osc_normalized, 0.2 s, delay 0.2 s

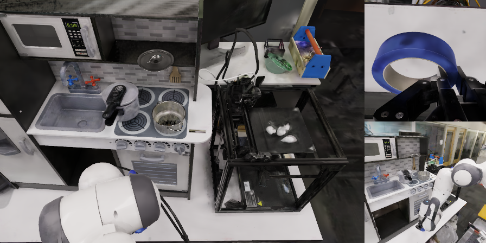R 488 201 132, 11 7 -99, -7 100 6, 17. Camera 94 -45 1249, 64 1 -77, 3 -100 1

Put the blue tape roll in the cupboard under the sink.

[0.032, 0.121, 0.005, 0.007, -0.020, 0.035, 1.00]
